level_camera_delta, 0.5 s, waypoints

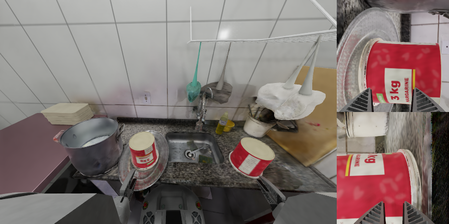R 499 592 225, 9 19 98, -2 98 -19, 24. L -177 526 219, 5 30 95, 2 -95 30, 55. Base. Camera 774, 0 54 84, 100 1 0

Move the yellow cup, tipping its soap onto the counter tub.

R504415478500500484509 L500500500500500500502 B500500500
